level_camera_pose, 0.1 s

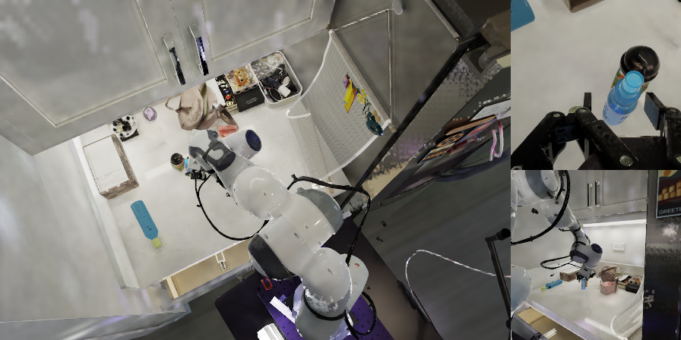R -234 1307 479, -67 74 3, 6 1 100, 57. Camera 1379, 0 94 34, 100 0 0
R441827370433574503506501600057

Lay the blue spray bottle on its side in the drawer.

R441828370433574504506500600016
